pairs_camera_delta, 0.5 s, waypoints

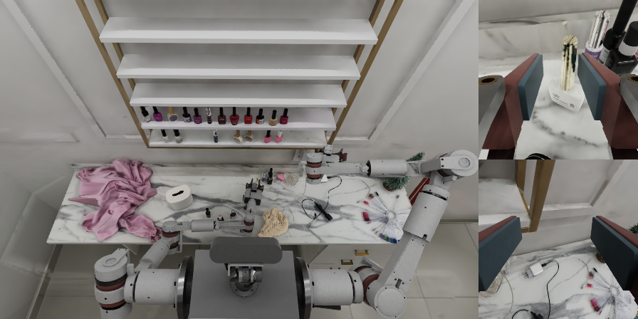R 392 -39 1100, 49 -33 81, 87 16 -46, 59. L 91 123 1461, 14 -43 89, 99 15 -9, 31. Camera 1359, 1 -55 -83

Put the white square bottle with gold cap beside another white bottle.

R: position x=+0 y=+0 z=+0 grip=+1 | L: position x=+2 y=+0 z=+5 rotation rx=+0.0 ry=+0.1 rz=+0.0 grip=-31
